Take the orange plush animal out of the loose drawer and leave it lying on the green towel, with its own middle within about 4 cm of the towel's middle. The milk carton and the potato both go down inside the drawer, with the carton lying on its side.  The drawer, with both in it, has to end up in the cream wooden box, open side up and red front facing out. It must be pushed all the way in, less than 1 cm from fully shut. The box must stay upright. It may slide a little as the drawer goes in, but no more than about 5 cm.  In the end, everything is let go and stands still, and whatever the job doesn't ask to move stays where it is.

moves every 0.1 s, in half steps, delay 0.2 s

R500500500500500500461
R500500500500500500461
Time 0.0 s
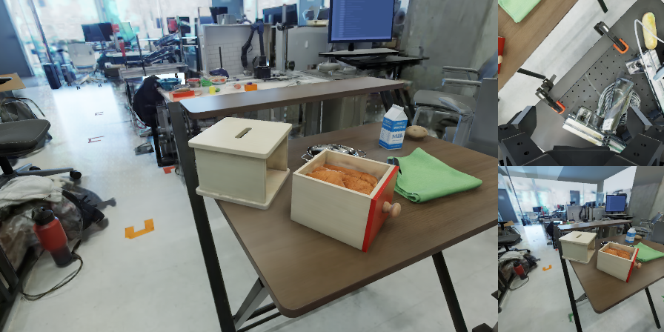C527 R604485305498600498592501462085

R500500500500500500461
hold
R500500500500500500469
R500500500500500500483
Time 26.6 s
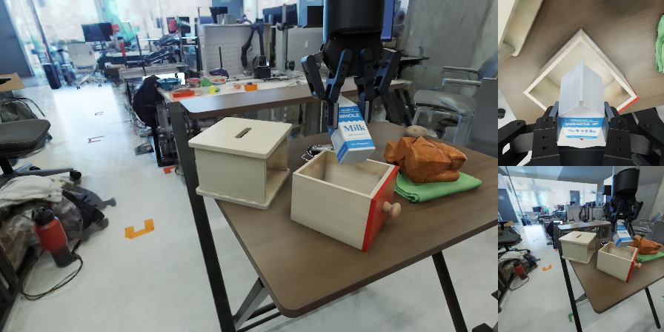C527 R535532348502598483599500513035

hold
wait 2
R500528500
R498594492
R498656482
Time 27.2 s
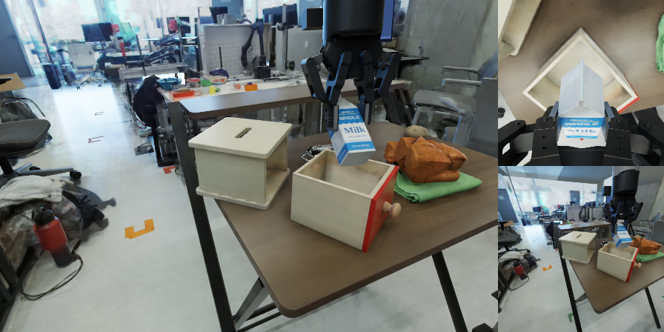C527 R535532347503598482599500513035

R500670474
R500638476
R500592480
R500552486
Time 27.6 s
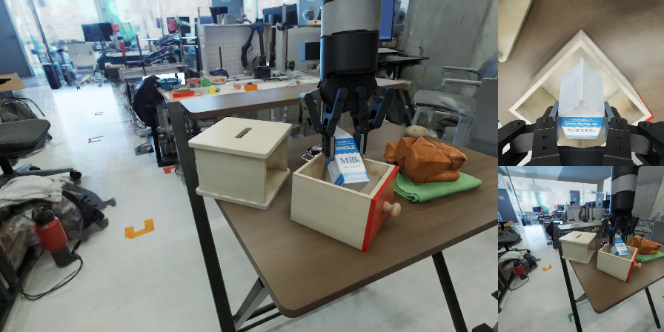C527 R535546346502598483599500513035

R500526490
R498514494
R498506496
hold
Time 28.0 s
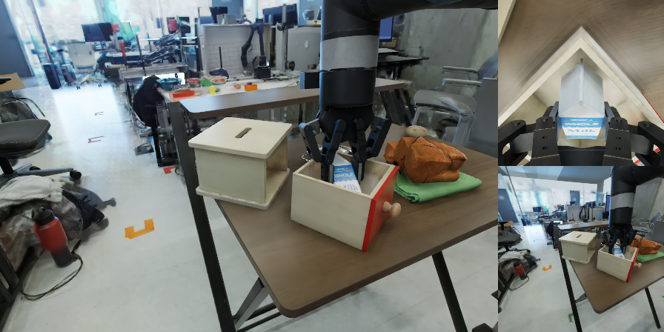C527 R535555345502598483599500513035

hold
hold
hold
R500486500500502500514
R500474500500502500510
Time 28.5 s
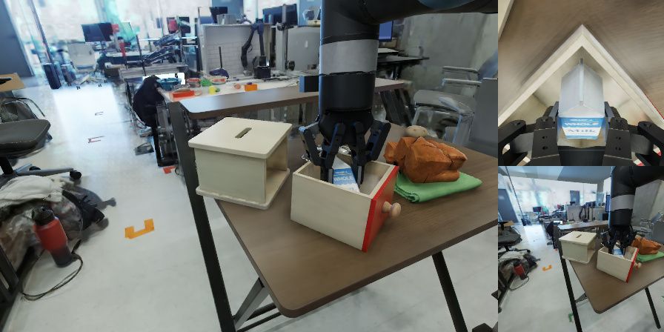C527 R535555344502598483599500513035

R500462502502502500510
R500450502502500502510
R500444504502500502510
R500442504
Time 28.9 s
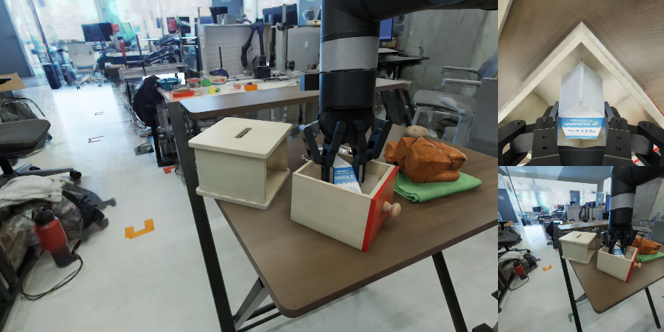C527 R535554344503598482599500513041

R500452506
R500452506
R500450506
R500446506
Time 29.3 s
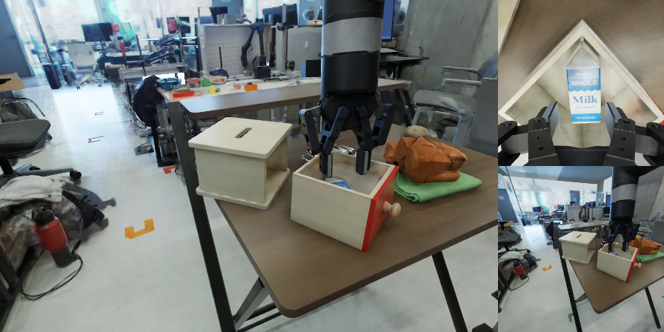C527 R535549344502598482599500513045

R500442506
R500440506
R500440506
R500450506
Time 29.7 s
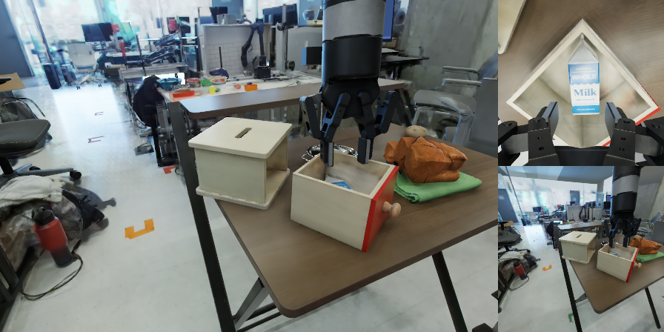C527 R535544344502598482599500513045

R500462506
R500474506
R500482506
R500486506
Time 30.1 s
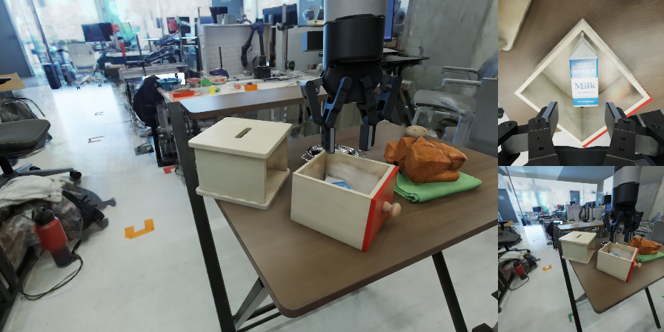C527 R535539344502598482599500513045

R500488506
R502492506
R502496504
hold
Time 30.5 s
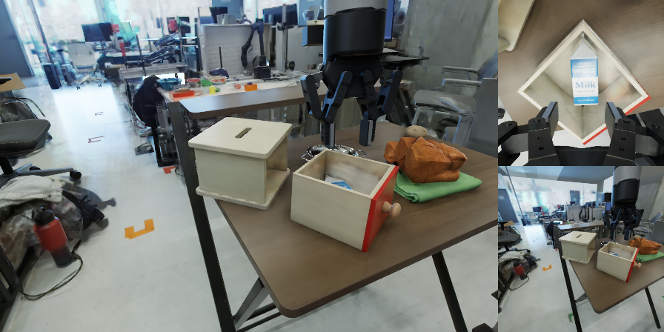C527 R534538344502598483599500513045

hold
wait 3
R518508544504508498500
R575524654514532498500
R669548795528564494500
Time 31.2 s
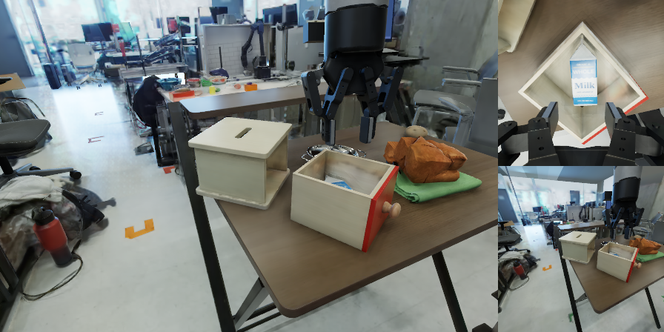C527 R535537345502599483599500513045

R661546775526560496500
R635538717520548496500
R719554773526564494500
R677544707520550496500
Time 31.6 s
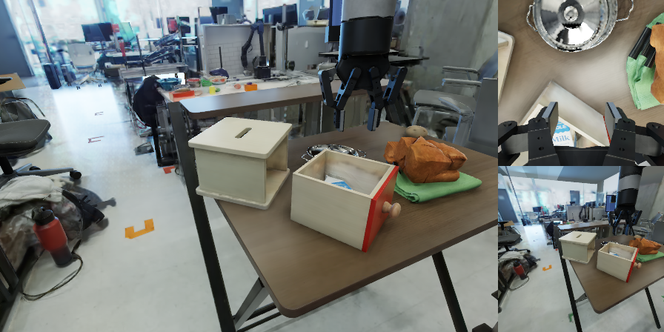C527 R548540369501600491600499494045

R645538663516540496500
R733554715524558494500
R689544665518546494500
R655536629514536496500
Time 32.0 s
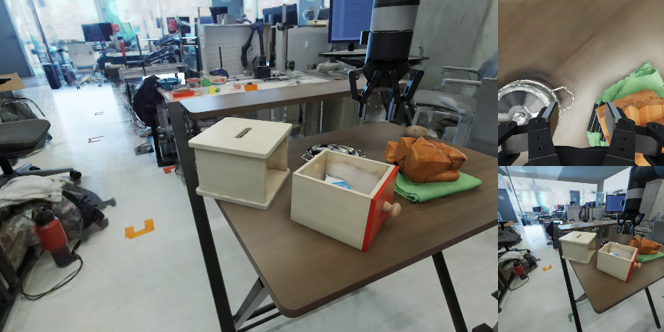C527 R568544395501600500596499473045

R713546651518548494500
R667538611514536496500
R677540611514538494500
R628532575510528496500
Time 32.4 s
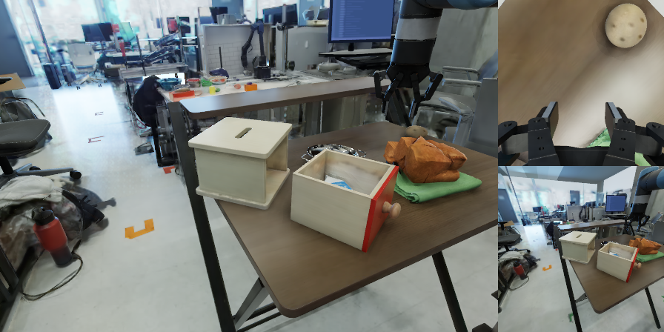C527 R590549414504600507590499456045

R586524550506518498500
R548518526502510498500
R524512512
R510510506
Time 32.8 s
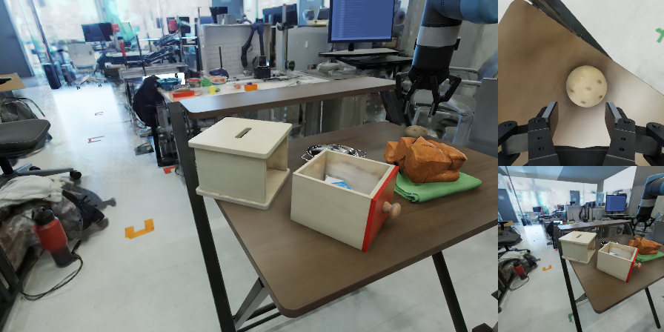C527 R607552425507599511584500445045

R504510502
R502508500
R500508498
R498504498
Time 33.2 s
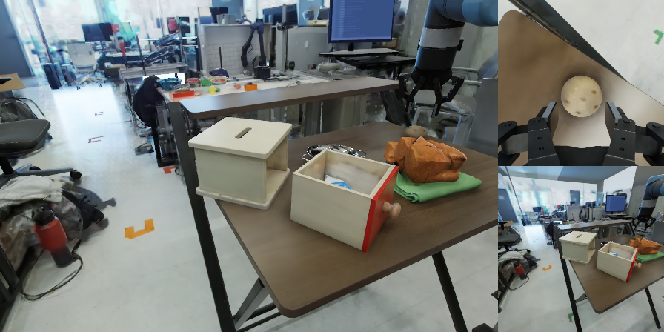C527 R610553426508599512583500444045

hold
hold
hold
hold
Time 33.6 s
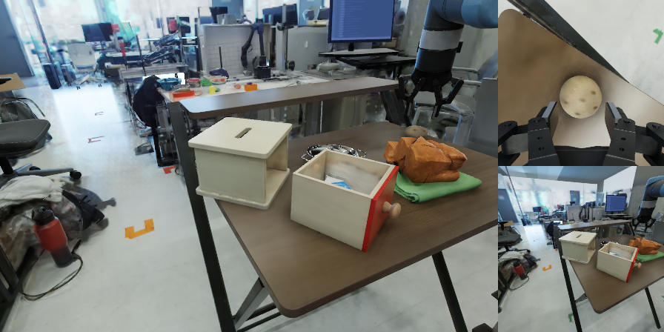C527 R610553426508599511583500444045

R498498500500500500527
R498498500500500500527
R498498500502500500527
R498498500502500500527
R498498500502500500518
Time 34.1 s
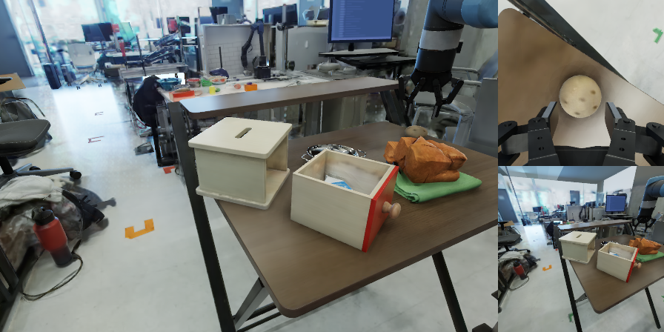C527 R610553426508599511583500444049

R500498500500500500505
hold
R500496500
R500496500
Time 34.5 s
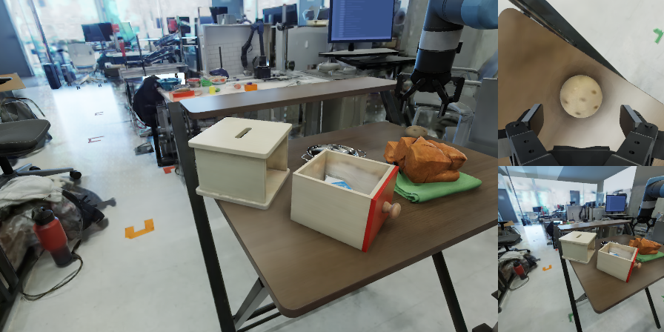C527 R610554426508599511583500444072

R500496502
R500496502
R500496502
hold
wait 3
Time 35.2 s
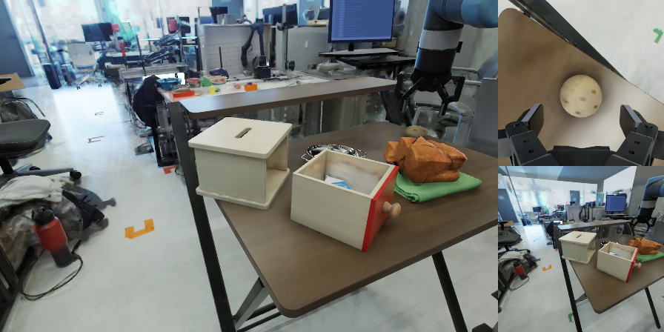C527 R610553426508599511583500444072

hold
R502530504
R504586508
R506616510
R506608508
R506584504
R506556500
R504536498
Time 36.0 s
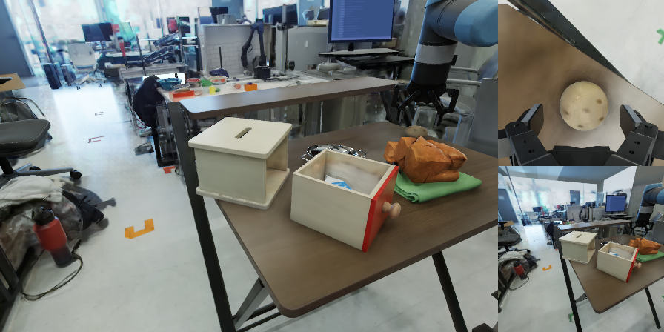C527 R610563428508599512583500444072

R504522496
R504510496
R502502496
R500496498
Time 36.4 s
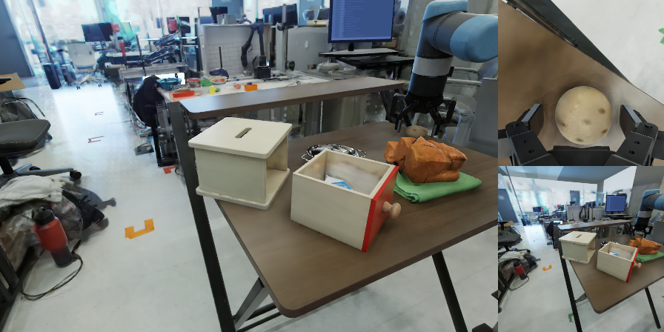C527 R610568428508599511583500444072

R500492498
R498492500
R498492500
R500490502
R500490502
R500492502
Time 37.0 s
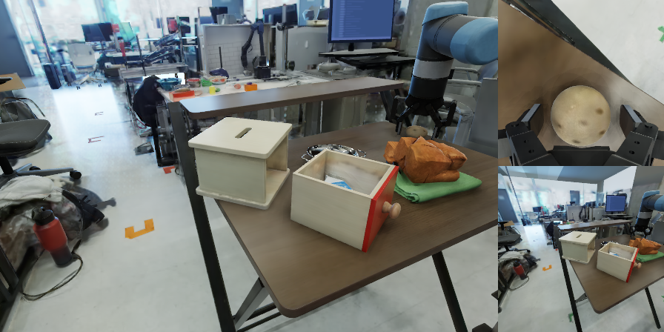C527 R610569427508599511583499444072

R500494502
R500496502
hold
hold
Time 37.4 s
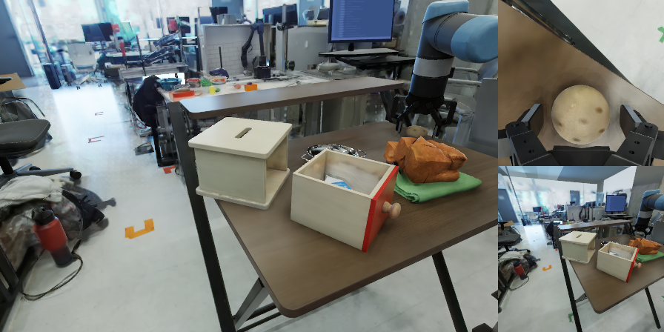C527 R610568427508599511583499444072

hold
hold
R500500500500500500460
R500500500500500500460
R500500500500500500460
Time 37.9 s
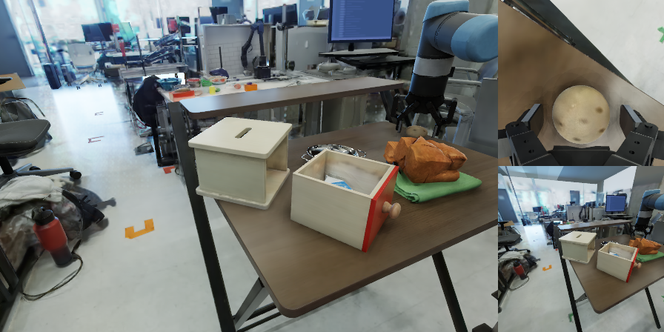C527 R610567427508599511583500444072

hold
R500500500500500500460
R500500500500500500460
R500500500500500500460
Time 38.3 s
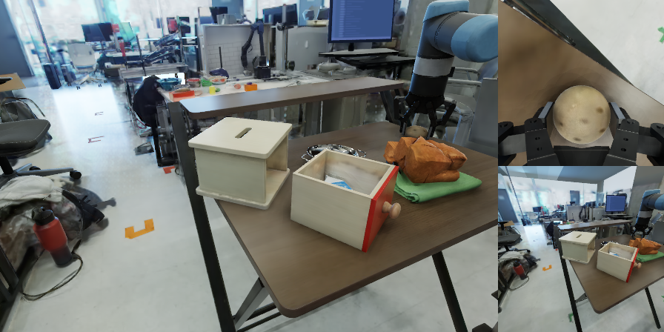C527 R610567427508599511583500444045

R500500500500500500460
R484468488500496500460
R452398456498488502490
R422332418496480502490
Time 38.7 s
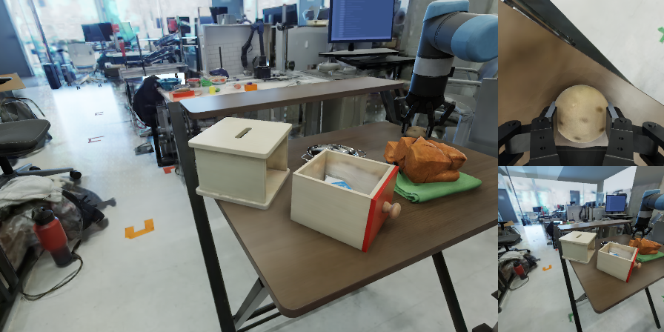C527 R610567427508599511583500444041

R414318404496476502490
R430354420496480500490
R452404442498486500490
R472448466498492500490
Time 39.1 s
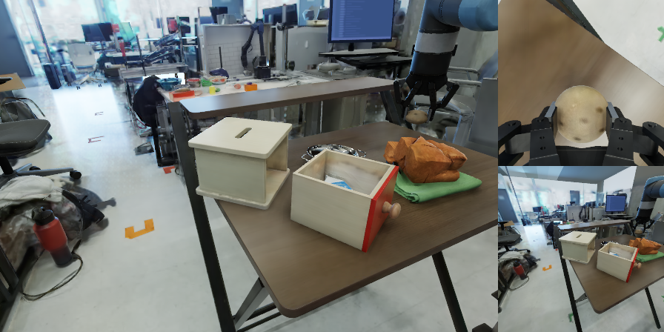C527 R604552421507599511586500449041

R486476480
R492490490
R494496494
R496500496
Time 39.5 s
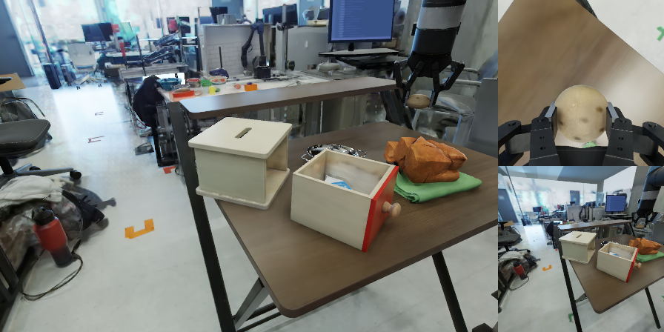C527 R600543416506599511588500453041

R498500498
R498502498
hold
hold
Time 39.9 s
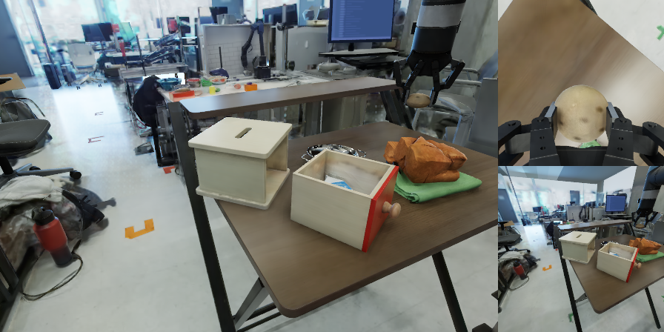C527 R599542415506599510588499453041

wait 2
R462498478500492500490
R368496413496472502490
R253492313490446504490
R271492325490450504490
R319492357492460502490
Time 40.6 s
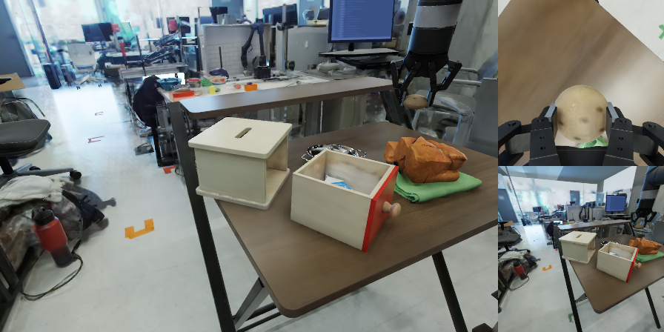C527 R590542409505599509591499459041

R283492287490444502490
R335494331492456502490
R289494241490438502490
R339496291492452502490
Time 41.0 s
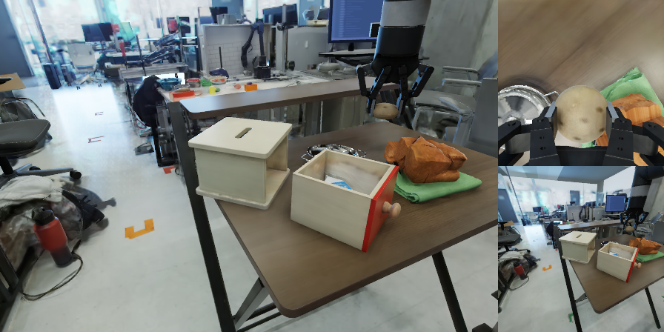C527 R566542390502600506597499477041

R333498247490444502490
R381500309492458502490
R403500324492462502490
R437500380496474500490
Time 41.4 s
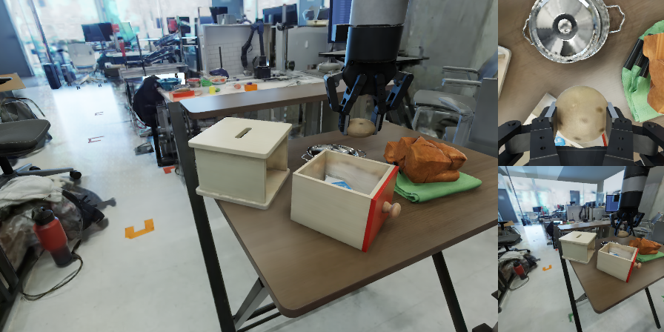C527 R545541363501600502600499499041

R462500424498484500490
R480500458500490500490
R490500480
R496498492
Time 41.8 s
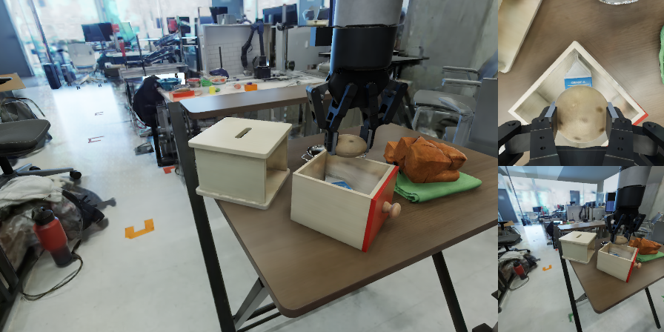C527 R536541346500600500599500511041

hold
hold
hold
hold
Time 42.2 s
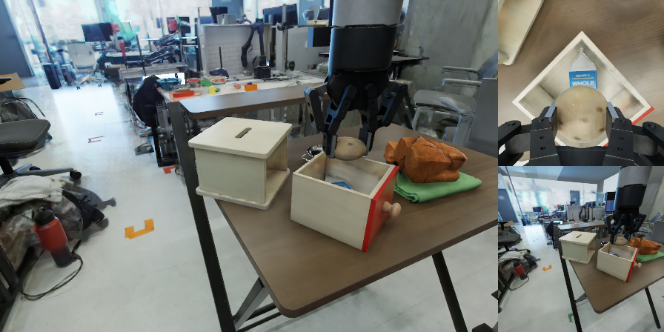C527 R535541344500600500599500513041

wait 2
R500532504
R498588504
R498616504
R500606502
R502578500
R502550498
R502528498
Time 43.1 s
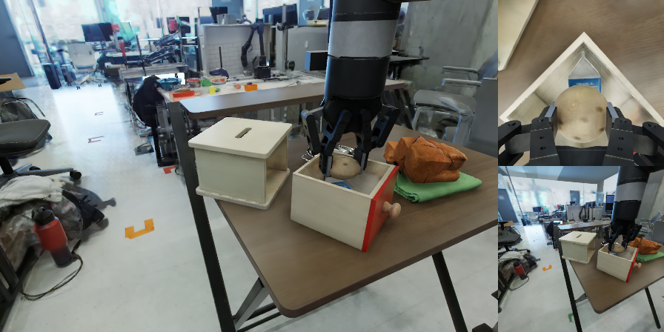C527 R534551345500600501599500513041

R502518498
R502512498
R502506498
hold
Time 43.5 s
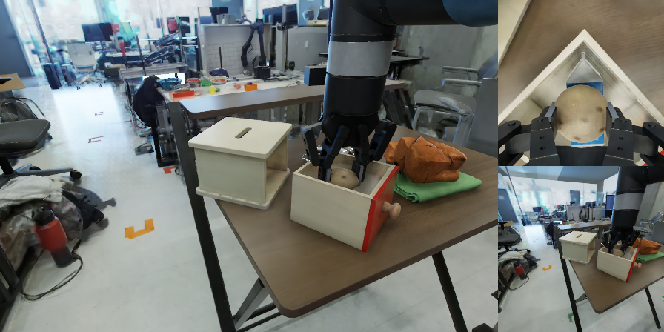C527 R534555345500600501599500513041

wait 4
R500496502
R500496502
R500496502
R498496502
R498484502500500500517
R498472502500500500517
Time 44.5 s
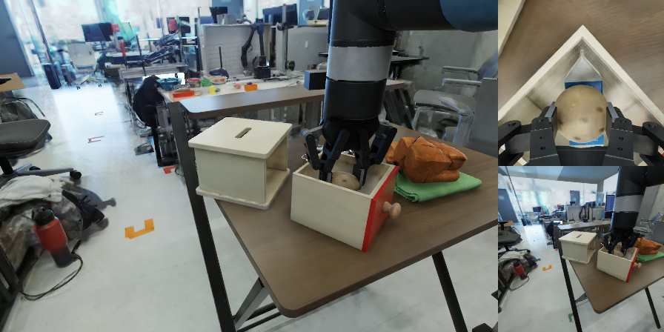C527 R535556344500600500599500513041

R498462502500500500517
R498454502500500500517
R500452502500500500517
R500450502500500500505
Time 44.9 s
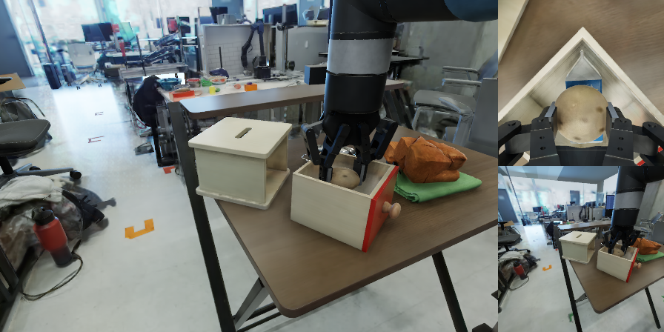C527 R534554344500600500599500513047

R500452502
R500464502
R498476502
R498486502
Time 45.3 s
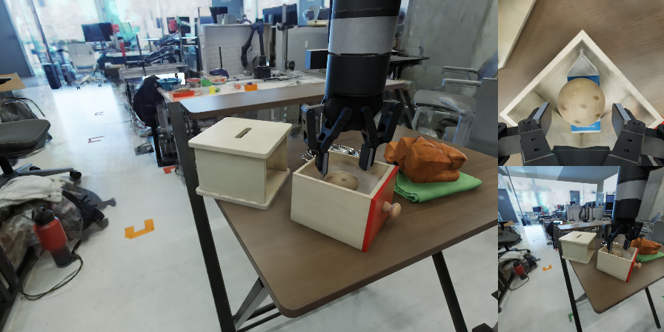C527 R535548345501600500599500513058

R498492502
R498496500
hold
hold
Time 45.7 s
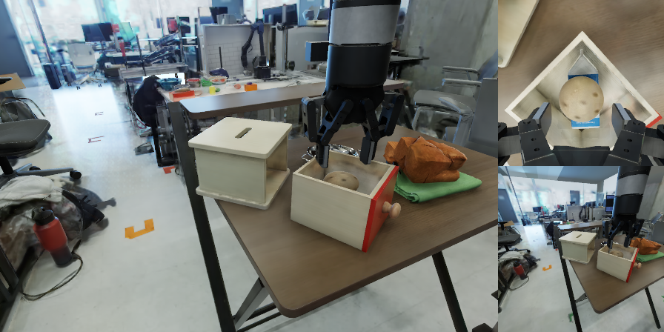C527 R535546345501600499599500513058

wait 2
R502498498500504502500
R506496494500514502500
R514494488500528500500
R524492480500546500500
R534490474500562500500
R542488468500576500500
